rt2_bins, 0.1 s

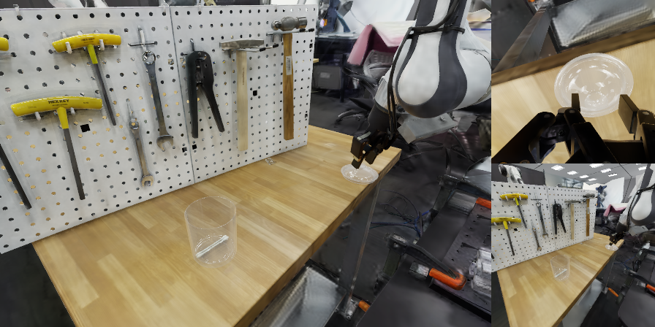R 383 -104 49, 26 -5 -96, 24 97 2, 44. Camera 116 529 395, 66 -57 -49, -66 -75 -3

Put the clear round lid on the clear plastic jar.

0 128 128 128 128 128 128 144
